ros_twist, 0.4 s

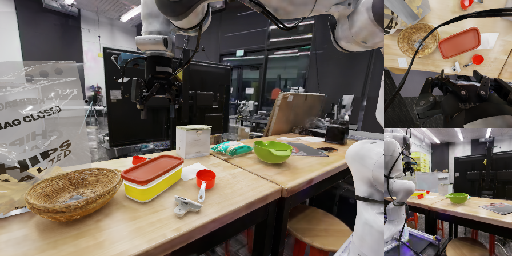R 440 362 259, 0 0 -100, 7 -100 0, 88. Camera -25 579 323, 80 -58 -18, -58 -81 3

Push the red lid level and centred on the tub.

finished: true
